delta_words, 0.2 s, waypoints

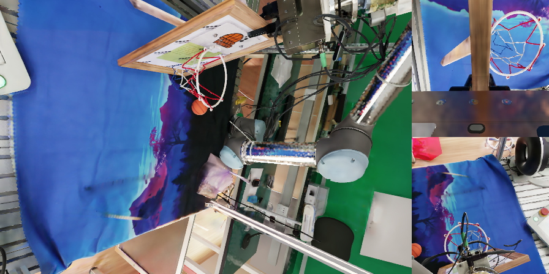R 485 256 61, -24 94 -26, -15 -30 -94, 17. Camera 579, 74 58 -33, 62 -79 0

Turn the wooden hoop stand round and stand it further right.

R left 9 down 4 away 25 ccw 11 close 17
